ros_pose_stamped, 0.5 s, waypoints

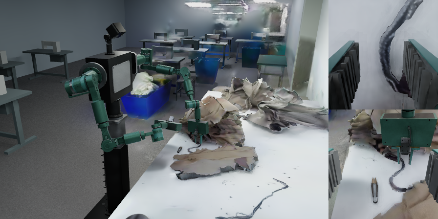R 416 -15 272, 8 94 -34, 100 -9 0, 62. L 518 247 46, 8 -2 -100, -96 27 -8, 33. Camera 949 -1676 1015, -32 88 -34, 94 34 0
right_pose: {position: {x: 0.4158, y: -0.0146, z: 0.2718}, orientation: {x: -0.604, y: -0.553, z: -0.422, w: 0.389}}
right_gripper: {position: 0.0622}
left_pose: {position: {x: 0.5183, y: 0.2469, z: 0.0465}, orientation: {x: -0.603, y: 0.797, z: -0.030, w: 0.026}}
left_gripper: {position: 0.0326}

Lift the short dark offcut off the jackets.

right_pose: {position: {x: 0.4149, y: -0.0154, z: 0.2695}, orientation: {x: -0.606, y: -0.552, z: -0.421, w: 0.389}}
right_gripper: {position: 0.0612}
left_pose: {position: {x: 0.5198, y: 0.2555, z: 0.0236}, orientation: {x: -0.605, y: 0.795, z: -0.030, w: 0.023}}
